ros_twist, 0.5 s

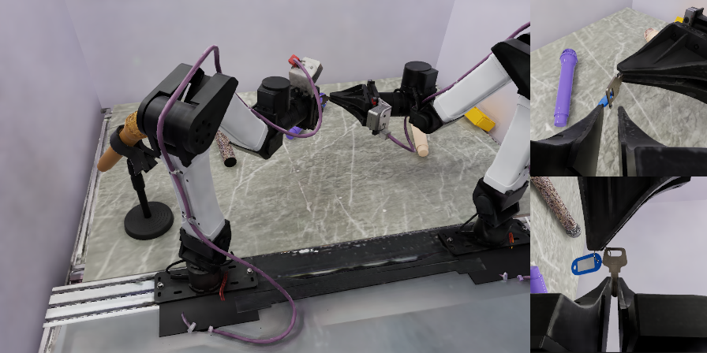R 329 -46 195, 21 98 -3, 6 2 100, 6. L 317 2 184, 67 -74 -3, -74 -67 0, 16. Camera -489 273 687, 75 -13 -65, -18 -98 -1

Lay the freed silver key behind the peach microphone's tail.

right_twist: {linear: {x: 0.000, y: 0.000, z: 0.000}, angular: {x: 0.00, y: 0.00, z: 0.00}}
right_gripper: {position: 0.000}
left_twist: {linear: {x: -0.001, y: -0.001, z: -0.002}, angular: {x: 0.00, y: 0.01, z: 0.00}}
left_gripper: {position: 0.001}
